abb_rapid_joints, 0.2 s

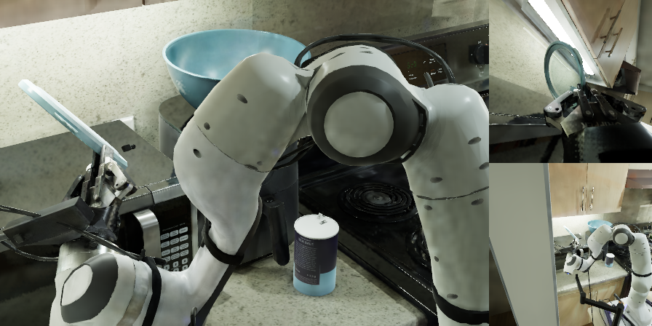R joints 32 21 20 -125 -118 66 -69, 555 281 388, 76 -45 46, -64 -61 46, 13. Camera -458 638 904, 76 -46 -45, -52 -85 0
MoveAbsJ [32.4,21.2,20.4,-125.0,-117.8,66.3,-69.3], vmax, fine, tool0;
g_MoveTo 12.8;

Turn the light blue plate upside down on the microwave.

MoveAbsJ [34.8,25.1,15.9,-128.8,-128.6,62.0,-75.9], vmax, fine, tool0;
g_MoveTo 0.0;
